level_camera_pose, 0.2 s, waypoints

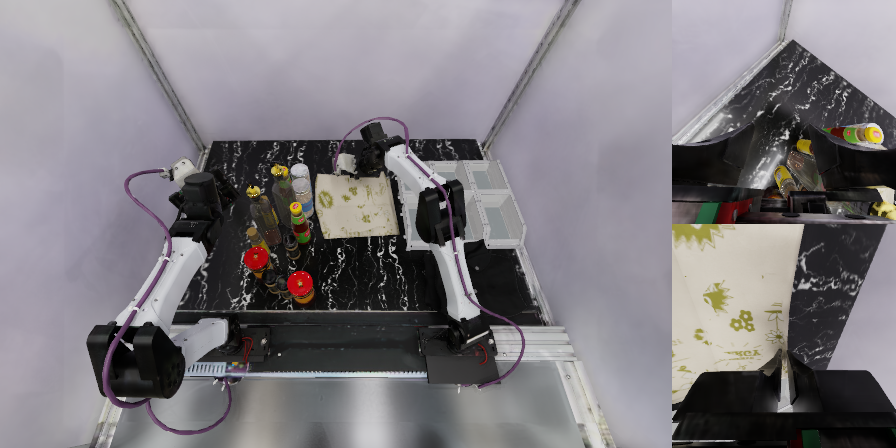R 90 784 668, -36 86 36, -11 -42 90, 9. L -348 642 471, -42 42 81, 81 -23 53, 86. Camera 854, -1 86 51, 100 1 0
R523696417464586536489458590009 L413661368458542581581477553086

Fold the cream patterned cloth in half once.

R522697420462584540489453588000
